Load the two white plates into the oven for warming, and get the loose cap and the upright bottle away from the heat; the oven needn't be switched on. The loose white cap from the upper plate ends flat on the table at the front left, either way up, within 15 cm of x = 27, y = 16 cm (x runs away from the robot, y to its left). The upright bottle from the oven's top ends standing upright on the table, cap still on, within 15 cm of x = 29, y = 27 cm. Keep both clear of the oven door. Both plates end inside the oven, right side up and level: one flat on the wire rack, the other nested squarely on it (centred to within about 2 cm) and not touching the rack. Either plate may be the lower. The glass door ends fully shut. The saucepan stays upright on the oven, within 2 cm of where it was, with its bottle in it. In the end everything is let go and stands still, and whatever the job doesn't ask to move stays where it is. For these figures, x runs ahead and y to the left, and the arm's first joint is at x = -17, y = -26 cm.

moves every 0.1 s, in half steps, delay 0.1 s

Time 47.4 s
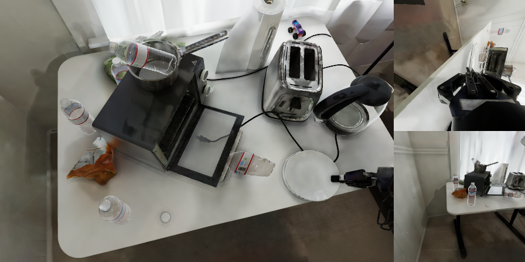C565 R612700304416552514449415509007e608571252

R439362499505502530493
R415382504505504527493
R400404503504504523494
R382424506504506520494
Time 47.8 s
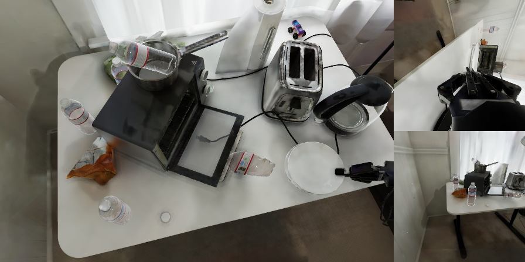C565 R609689307413546516455411509007e607566248

R376438511503508516494
R377446513503508513494
R377450513503508510494
R380448513503508510494
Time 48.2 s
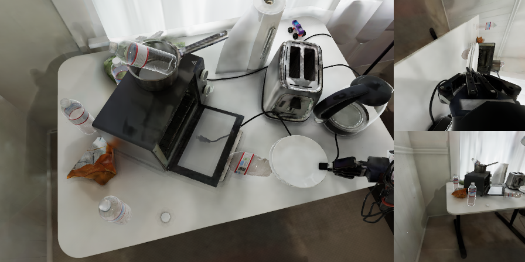C565 R595686311412543519458410511007e602563245

R384448512505510509494
R384448512503510510494
R384448512503510510494
R388448511503508510494
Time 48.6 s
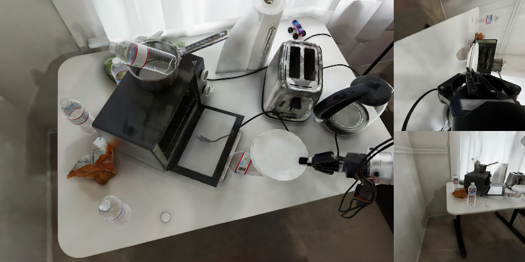C565 R580686315413543523459410512007e597560243

R387448512505508509494
R387450512505508509494
R388450511505508509494
R388450511503508510494
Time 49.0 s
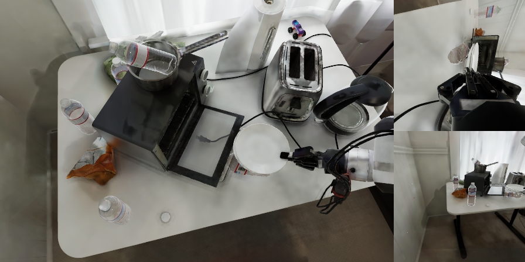C565 R566686320414543528459410514007e592558242

R390450512503508510494
R393450513503508510494
R394452511504506507494
R400452509504506507494
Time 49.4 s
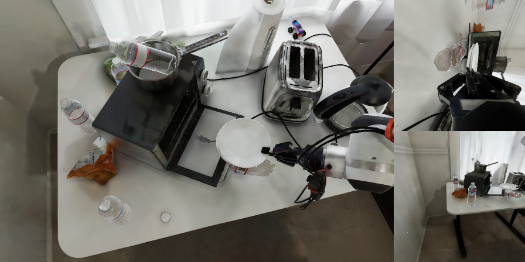C565 R552686324415542532461409516007e588557241

R409452507504504507494
R421450506505504509494
R445452500505502509494
R454452502505502509494
